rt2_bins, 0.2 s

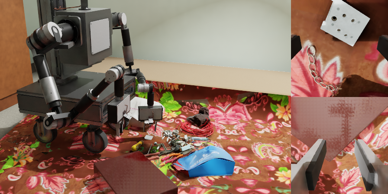R 387 -422 317, -3 1 -100, 1 -100 -1, 27. L 336 151 57, -3 2 -100, -89 -46 2, 67. Camera 944 -1618 967, -32 88 -34, 94 34 0

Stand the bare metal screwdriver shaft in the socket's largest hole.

0 128 128 128 128 128 128 173 143 137 128 132 135 165 46
